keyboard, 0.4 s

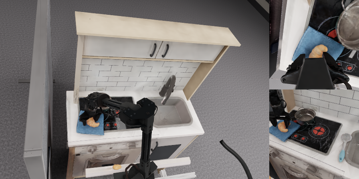R 17 821 498, 1 100 -2, 87 0 50, 43. Camera 855, 19 74 64, 97 -25 0

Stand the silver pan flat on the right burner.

> a2 r20 w35 i1 q1 x11
